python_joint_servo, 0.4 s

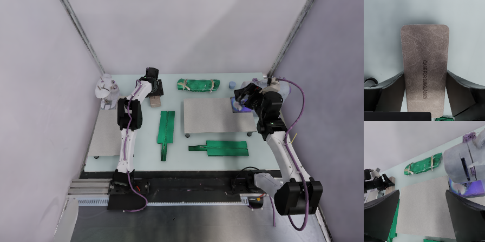R joints 1 59 49 -2 -6 31, 364 -259 282, 97 13 -21, 0 -86 -51, 87. L joints -11 146 126 -40 -12 -17, 576 219 24, 53 10 -84, 17 -98 -1, 67. Camera -183 19 958, 51 2 -86, 0 -100 -2
right.servo_j([0.016, 1.036, 0.852, -0.035, -0.105, 0.536])
right.gripper.move(0.087)
left.servo_j([-0.199, 2.543, 2.193, -0.694, -0.207, -0.302])
left.gripper.move(0.067)

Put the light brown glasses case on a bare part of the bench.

left.servo_j([-0.197, 2.546, 2.189, -0.678, -0.220, -0.322])
left.gripper.move(0.055)
